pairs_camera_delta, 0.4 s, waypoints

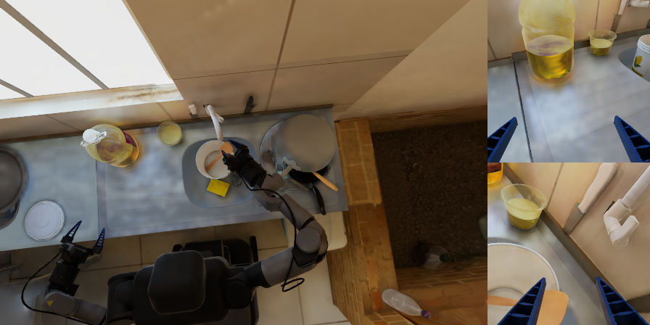R -73 -69 1179, -61 -60 52, 51 -80 -31, 54. L -644 274 1133, 28 -87 41, 96 29 -4, 101. Camera 1453, 0 -14 -99

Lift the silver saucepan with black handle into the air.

R: position x=+55 y=+11 z=+4 rotation rx=-3.4 ry=-15.5 rz=+27.4 grip=+1
